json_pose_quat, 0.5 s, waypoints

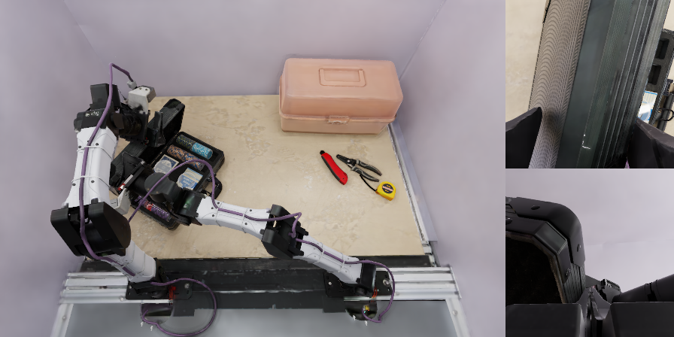R 311 368 267, 52 85 6, -1 -6 100, 0. L 416 328 218, 57 -23 -79, -32 -95 5, 79. Camera -83 7 925, 47 0 -88, -1 -100 -1
{"right": {"position": [0.311, 0.368, 0.267], "rotation": [0.190, 0.193, 0.658, 0.703], "gripper": 0.000}, "left": {"position": [0.416, 0.328, 0.218], "rotation": [0.075, 0.935, -0.144, 0.317], "gripper": 0.079}}

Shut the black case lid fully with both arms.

{"right": {"position": [0.312, 0.371, 0.239], "rotation": [0.194, 0.191, 0.682, 0.679]}, "left": {"position": [0.415, 0.302, 0.242], "rotation": [0.030, 0.913, -0.135, 0.383], "gripper": 0.076}}
